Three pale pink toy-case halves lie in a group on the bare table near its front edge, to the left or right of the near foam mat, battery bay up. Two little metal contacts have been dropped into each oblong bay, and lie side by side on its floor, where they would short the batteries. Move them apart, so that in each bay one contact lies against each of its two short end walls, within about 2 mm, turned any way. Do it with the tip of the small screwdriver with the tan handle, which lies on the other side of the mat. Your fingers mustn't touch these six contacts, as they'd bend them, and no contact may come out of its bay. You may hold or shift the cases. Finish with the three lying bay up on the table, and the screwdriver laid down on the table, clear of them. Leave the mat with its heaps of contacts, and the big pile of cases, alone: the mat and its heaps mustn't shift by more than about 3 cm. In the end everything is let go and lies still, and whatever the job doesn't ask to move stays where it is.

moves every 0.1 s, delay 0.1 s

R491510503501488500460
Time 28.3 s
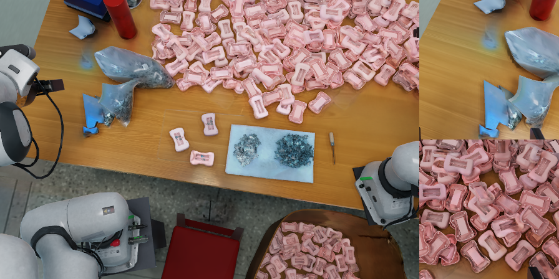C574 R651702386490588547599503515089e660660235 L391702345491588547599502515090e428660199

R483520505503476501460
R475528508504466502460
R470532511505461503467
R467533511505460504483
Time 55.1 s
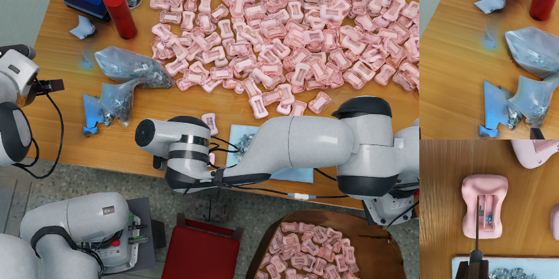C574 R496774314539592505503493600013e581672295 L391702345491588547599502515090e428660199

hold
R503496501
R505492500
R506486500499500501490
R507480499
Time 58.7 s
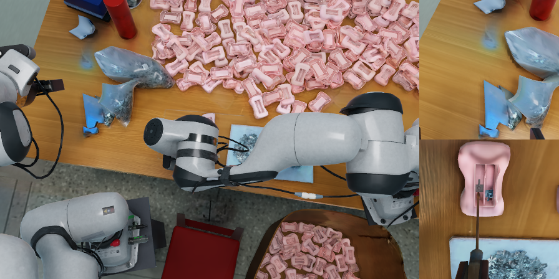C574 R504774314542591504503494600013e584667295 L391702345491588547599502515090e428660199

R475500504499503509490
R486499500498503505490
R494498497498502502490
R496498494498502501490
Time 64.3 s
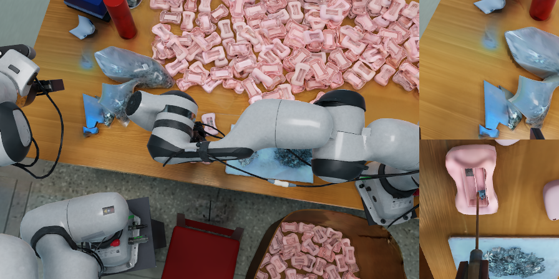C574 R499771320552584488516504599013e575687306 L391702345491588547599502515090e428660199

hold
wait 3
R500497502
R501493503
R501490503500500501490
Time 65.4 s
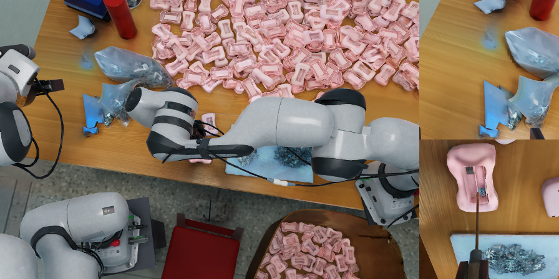C574 R499769320552585487517505598013e575687307 L391702345491588547599502515090e428660199

R494465503501518501490
R487473505501528501490
R483482508501534501490
R479492510501536501490
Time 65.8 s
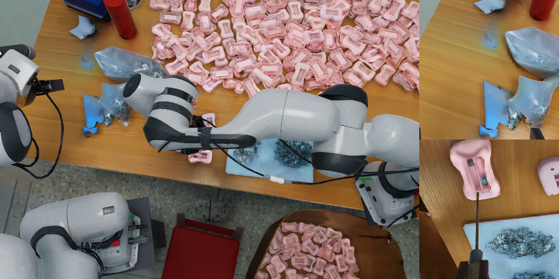C574 R496759321547585476540504592013e576687311 L391702345491588547599502515090e428660199

R477500509502537500490
R475504507502537500490
R471505506502538500490
R470504506502538501490
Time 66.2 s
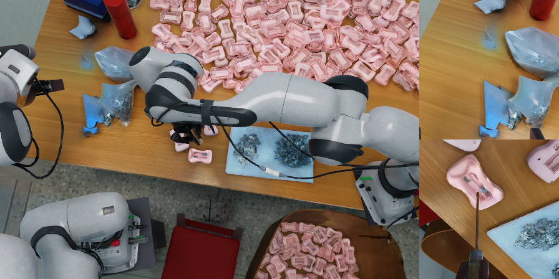C574 R489758324535585461573502569013e577688317 L391702345491588547599502515090e428660199

R471503507502538500490
R473503508502538500490
R476500508502539499490
R477499508501539499490
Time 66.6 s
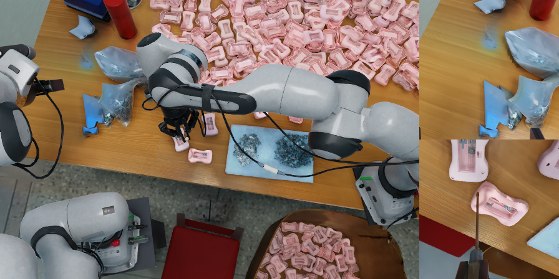C574 R478761327516586452594502535013e578687320 L391702345491588547599502515090e428660199

R480499509501539499490
R487511509501531498490
R494523508501524498490
R501521505502514498490
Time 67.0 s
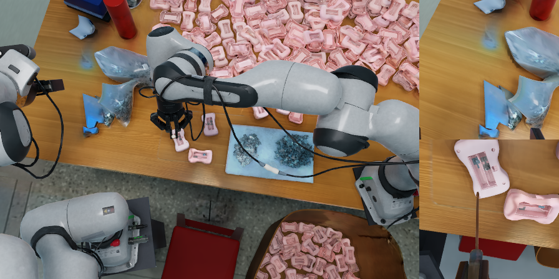C574 R470762329501586449600501504013e579684320 L391702345491588547599502515090e428660199

R505514503502508499490
R506505501502504500490
R505499500502502500490
R505497500
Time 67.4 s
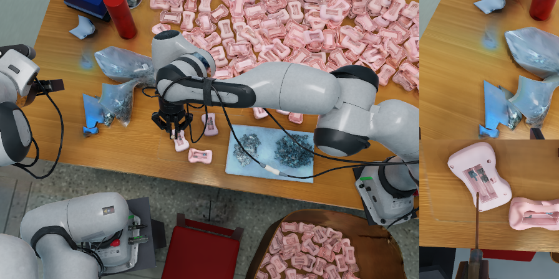C574 R470767330498586448600499495013e580683320 L391702345491588547599502515090e428660199

R505497500
R507499499
R510504499
R511509500
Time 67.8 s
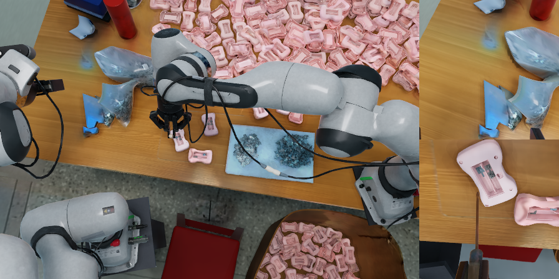C574 R469764330496587450600501494013e580681319 L391702345491588547599502515090e428660199

R510512500
R506511501
R502507501
R499502501
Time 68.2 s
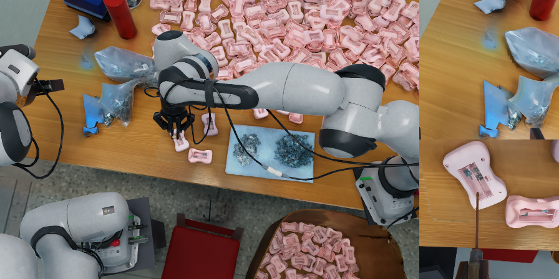C574 R472767330498587450600499493013e581679318 L391702345491588547599502515090e428660199

R498500501
R497499501
R498499501
R495501498501498501490
R492503495501497502490
R491510495
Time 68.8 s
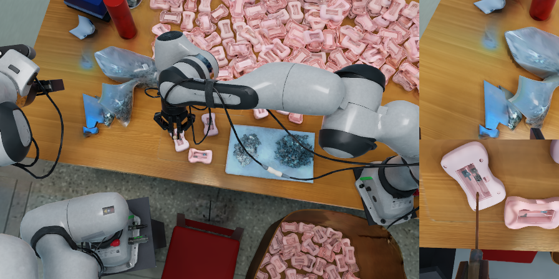C574 R471766329498587450600499494013e581679318 L391702345491588547599502515090e428660199

R491518497501498500490
R493523499
R495525500501499498490
R495520501
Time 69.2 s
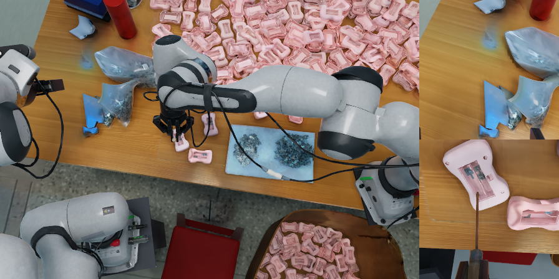C574 R471770328499587450600499495013e580681317 L391702345491588547599502515090e428660199

R495513501
R495507501
R495504501
R496504501
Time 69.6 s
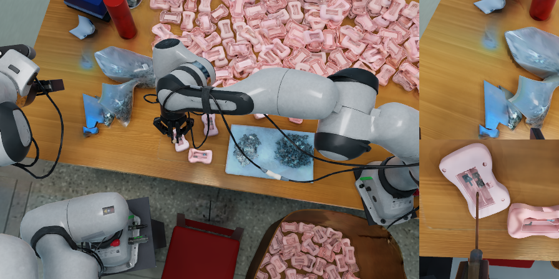C574 R471772328499587451600498495013e579683317 L391702345491588547599502515090e428660199

R496504501
R497505501
R498505501
R499503501
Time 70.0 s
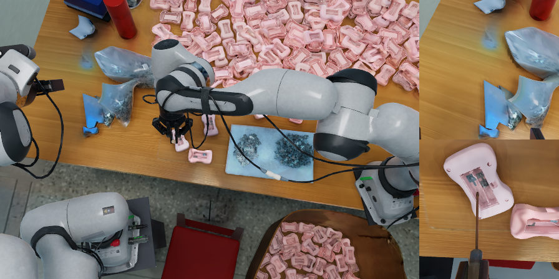C574 R470773328499587451600499496013e579684318 L391702345491588547599502515090e428660199

hold
R501500502
R502499501
R503499500
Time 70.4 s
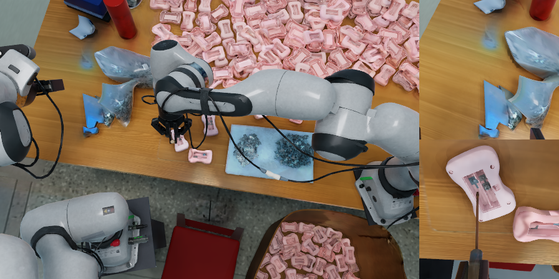C574 R469773328499587451600499496013e578685318 L391702345491588547599502515090e428660199

R503500500
R503500499
R503500499
R503500499
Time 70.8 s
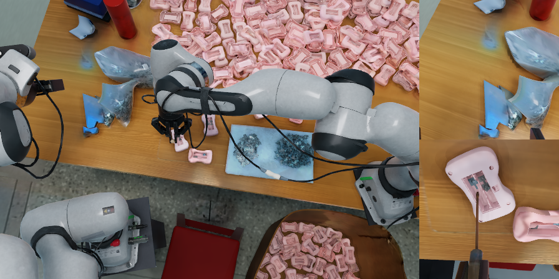C574 R469773328499587451600499496013e578685318 L391702345491588547599502515090e428660199

R502500499
R502500499
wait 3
R496500511502501502490
R491501522505503504490
R491501522505503504490
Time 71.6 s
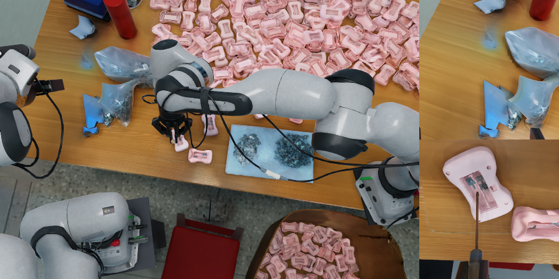C574 R469773329499588452600498495013e578685318 L391702345491588547599502515090e428660199

R491501517504502504490
R493500509503501503490
R493500505502501503490
R493500504502501503490
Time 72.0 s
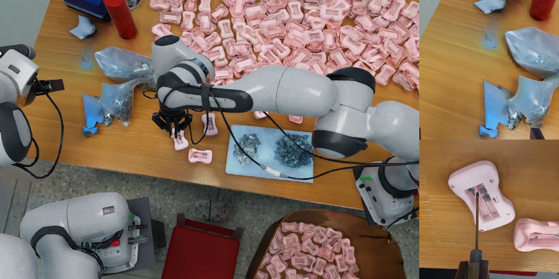C574 R469774333498588453600499494013e579685319 L391702345491588547599502515090e428660199

R493500504502501503490
R495500502
R497500501
R499501499
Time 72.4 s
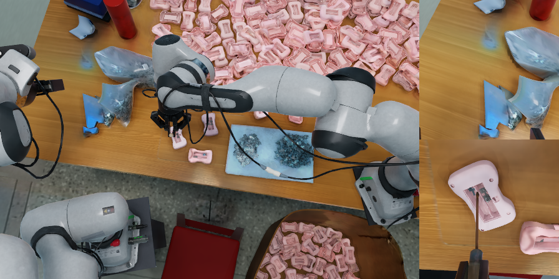C574 R467773334495589455600502493013e579685319 L391702345491588547599502515090e428660199

hold
hold
hold
hold
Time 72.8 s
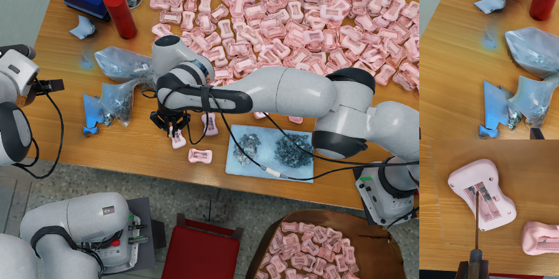C574 R467774334495589455600502493013e579685319 L391702345491588547599502515090e428660199

hold
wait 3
R501496499
R500492498
R501486497499499501490
